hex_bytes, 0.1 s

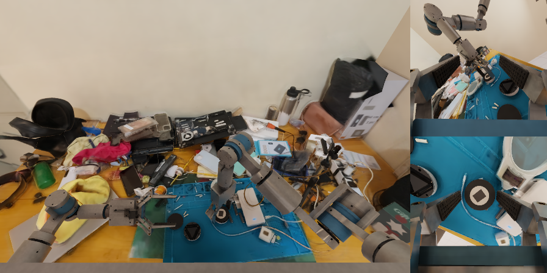R 60 728 333, 0 100 0, 77 0 64, 76. L -105 589 281, 100 -1 1, 1 63 -77, 81. Base. Camera 766, 0 67 74, 100 1 0

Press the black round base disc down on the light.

8008008008008008002E98008008008008008001CE800800800
